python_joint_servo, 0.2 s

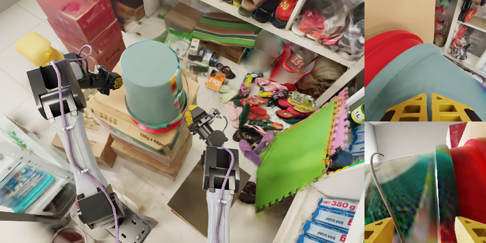R joints 29 191 114 86 -42 102, 456 221 -119, 31 94 11, -7 14 -99, 51. L joints 58 157 109 -30 56 -36, 386 517 -73, 77 -34 -54, 61 12 78, 0. Camera 89 -9 702, 34 25 -91, 59 -81 0
right.servo_j([0.501, 3.336, 1.983, 1.510, -0.739, 1.788])
right.gripper.move(0.051)
left.servo_j([1.009, 2.742, 1.909, -0.519, 0.980, -0.625])
left.gripper.move(0.000)

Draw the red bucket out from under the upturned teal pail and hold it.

right.servo_j([0.516, 3.422, 2.015, 1.483, -0.538, 1.876])
right.gripper.move(0.050)
left.servo_j([1.011, 2.724, 1.946, -0.743, 0.835, -0.445])
